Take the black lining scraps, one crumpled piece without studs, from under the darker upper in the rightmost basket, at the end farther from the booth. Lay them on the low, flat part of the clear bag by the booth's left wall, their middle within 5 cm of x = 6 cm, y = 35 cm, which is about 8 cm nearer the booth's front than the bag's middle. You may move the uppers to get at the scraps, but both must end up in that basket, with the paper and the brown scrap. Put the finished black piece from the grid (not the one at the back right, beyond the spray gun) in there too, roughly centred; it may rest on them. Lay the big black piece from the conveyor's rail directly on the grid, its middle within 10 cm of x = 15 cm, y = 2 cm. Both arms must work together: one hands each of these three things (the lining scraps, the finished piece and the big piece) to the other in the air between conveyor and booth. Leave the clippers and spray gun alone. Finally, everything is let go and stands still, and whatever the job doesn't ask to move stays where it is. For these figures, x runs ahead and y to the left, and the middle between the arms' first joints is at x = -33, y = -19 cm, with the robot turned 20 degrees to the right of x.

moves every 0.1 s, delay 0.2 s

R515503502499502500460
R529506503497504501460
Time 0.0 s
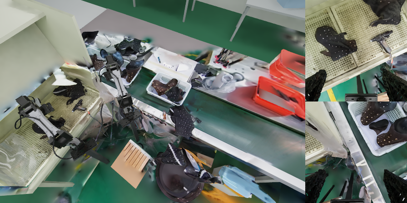C560 R416739449473588540582499558094 L304741365471588537579501561094

R526506502497503501461
R527508497496502501481
R528509493495500502491
R536512492494502502500
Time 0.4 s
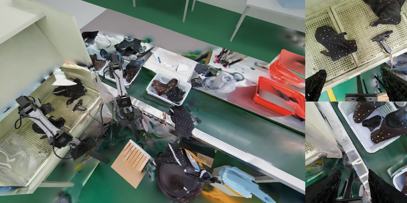C560 R424740452476588541586499551037 L304741365471588537579501561094

R540513490494503502500
R536514488494501503500
R535514488494501504500
R522511488495498504500
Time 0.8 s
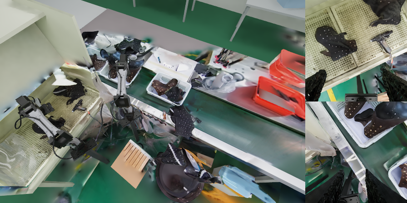C560 R440744454480590539591502542037 L304741365471588537579501561094

R520512489495498504500
R523515491494499504500
R531519492492502505500
R523517493493501505500
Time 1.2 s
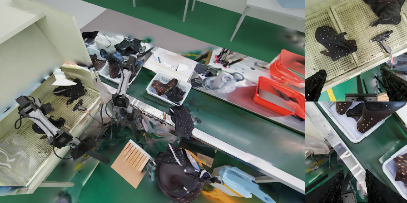C560 R451746453481590540593503537036 L304741365471588537579501561094

R521517492493500505500
R522516492494500506500
R529518492494502506500
R521516493494501506500
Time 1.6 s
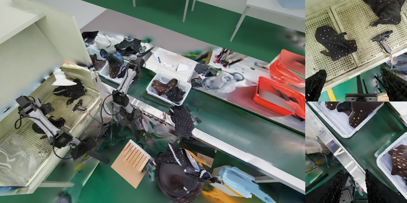C560 R463750453483591538595505531036 L304741365471588537579501561094

R520515494496500506500
R523514495497501507500
R531515495497503507500
R523513496497501507500
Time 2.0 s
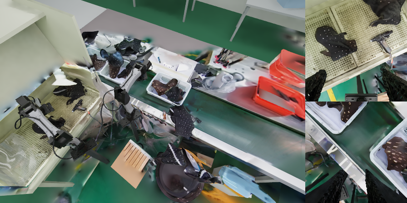C560 R474754452484592535597508525036 L304741365471588537579501561094

R522510498499501506500
R525506500502501505500
R533505501503504505500
R525504502502502504500
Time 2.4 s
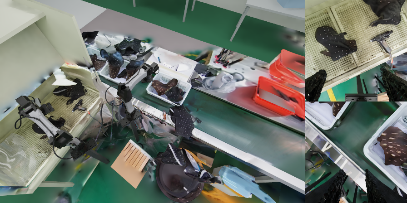C560 R483760451482593532597512519036 L304741365471588537579501561094

R525505503503502504500
R529504503504502504500
R537506502505504504500
R529505502505503504500
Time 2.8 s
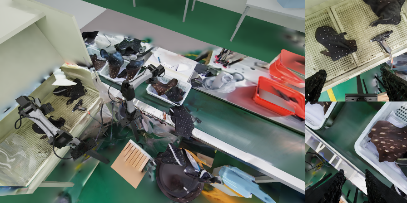C560 R495763450482593533598515513036 L304741365471588537579501561094

R527506502505503503500
R529504502506503503500
R537505502507505503500
R530505501505504503500
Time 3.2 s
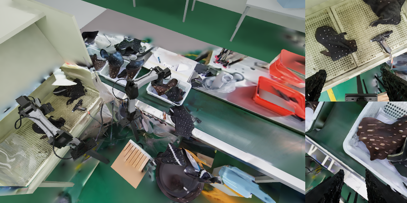C560 R505766449483592536599516507036 L304741365471588537579501561094

R528507501506503503500
R529507501506503503500
R536508500507504503500
R530507500506504503500
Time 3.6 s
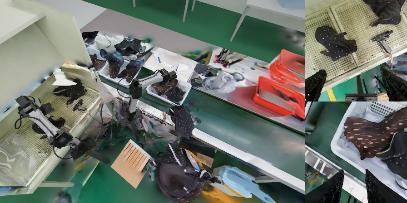C560 R517769448485590540599516500037 L304741365471588537579501561094

R529508499507504503500
R529508499507504503500
R536509498508505502500
R529509498507504503500
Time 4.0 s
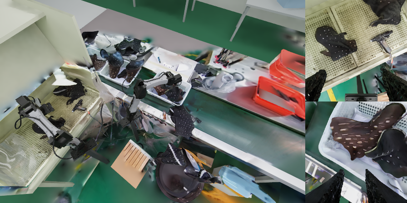C560 R529773446488589544598517494036 L304741365471588537579501561094

R528510497507504503500
R529510498508504502500
R535512497508504501500
R528511496507504502500
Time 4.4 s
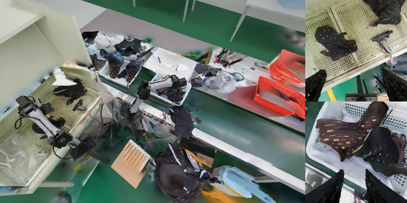C560 R538776444490587548598517488036 L304741365471588537579501561094

R529513497507504502500
R530514498508504502500
R533515498508504501500
R526514497507504502500
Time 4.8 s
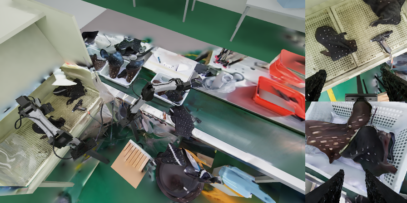C560 R550781441495585552597517482037 L304741365471588537579501561094

R521514501507503502500
R517511506507503502500
R517510509507502502500
R514510508506503503500
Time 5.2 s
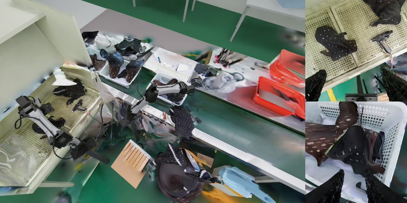C560 R558786439498584554596516479037 L304741365471588537579501561094

R512509506505503504500
R508508505505503504500
R508507504505503504500
R506507504505503504500
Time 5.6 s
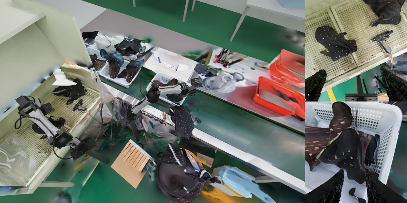C560 R563789441500583556597515478037 L304741365471588537579501561094

R507508504505503504500
R507508504504502504500
R505506503504502504500
R502504503504502505500
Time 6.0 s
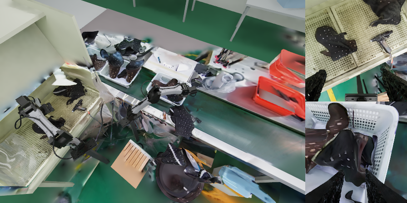C560 R565790442501582557596515477037 L304741365471588537579501561094

R499504502504502505500
R498503502504501505500
R498504502504501505500
R498504501503501505500
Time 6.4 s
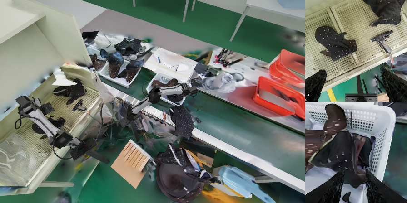C560 R566791442502582558596514477037 L304741365471588537579501561094

R498504501503501505500
R497502501502501504500
R496500501501500503500
R496499500
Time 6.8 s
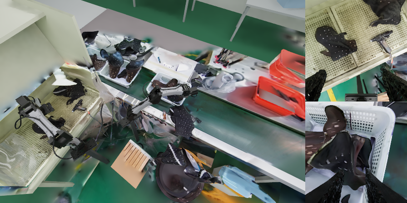C560 R567792442501580560596517476037 L304741365471588537579501561094

R496499500
R497501500
R497502499
R499502500
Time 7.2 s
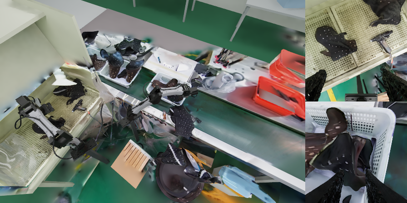C560 R567791442500579561595519476037 L304741365471588537579501561094

R499501500
hold
hold
hold
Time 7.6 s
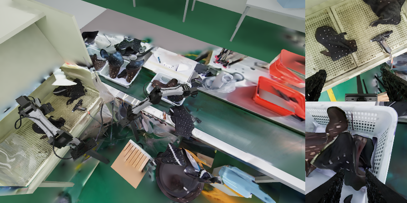C560 R566791442499580561595520476037 L304741365471588537579501561094

R502505504499503501500
R504509509498507502500
R506518515498507502500
R506528521498506501500
R505532525498503499500
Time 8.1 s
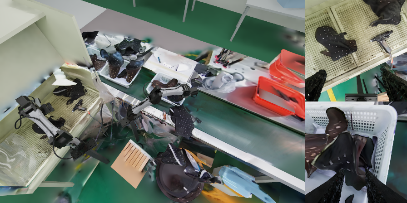C560 R567792443499580560593523472037 L304741365471588537579501561094

R505534524
R507528519499502497500
R508523514499502497500
R509517511499502496500
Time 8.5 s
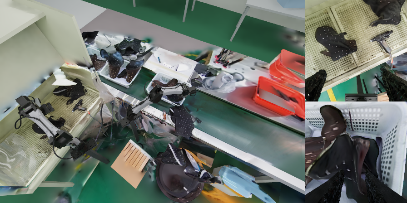C560 R566800450497580560592525471037 L304741365471588537579501561094

R507515509499501496500
R505512507498501497500
R504510506498500497500
R503509505498500497500
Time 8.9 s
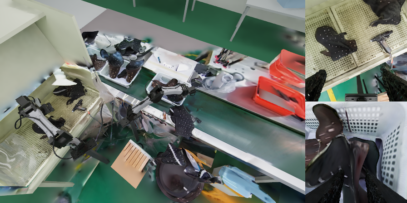C560 R567803452499580561592524470037 L304741365471588537579501561094

R504508504498500497500
R504506504498500497486
R504506504498500497486
R503505503499500497492
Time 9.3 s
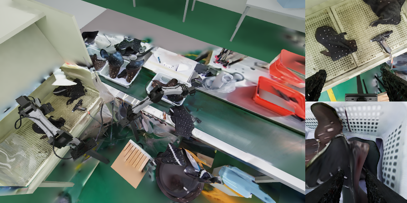C560 R567804452499580560592524469030 L304741365471588537579501561094

R502504502
R501503500
hold
R500498499500500500478
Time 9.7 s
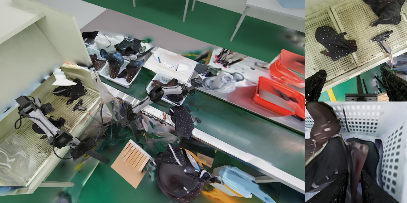C560 R568806453501581559593522469023 L304741365471588537579501561094

R499497499500500500478
R499497499500500500484
R499497499500500500485
R499498499500500500486
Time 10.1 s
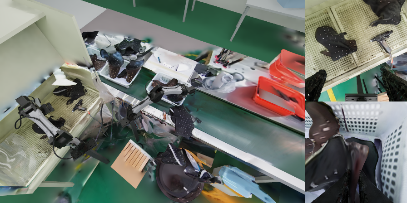C560 R568806453501581559592522469015 L304741365471588537579501561094

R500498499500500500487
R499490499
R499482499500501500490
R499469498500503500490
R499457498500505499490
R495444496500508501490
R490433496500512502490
